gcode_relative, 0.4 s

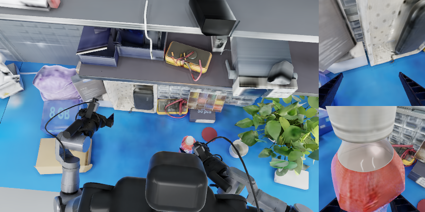R 307 -94 159, 64 64 -43, 71 -71 0, 61. L 437 324 192, 79 -19 -59, -27 -96 -4, 103. Camera -11 15 1320, 40 3 -91, 8 -100 1

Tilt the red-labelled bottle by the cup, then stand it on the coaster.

T1 G91 G1 X5.4 Y-23.6 Z2.1 A0.0 B-0.3 C-2.9 S20.8
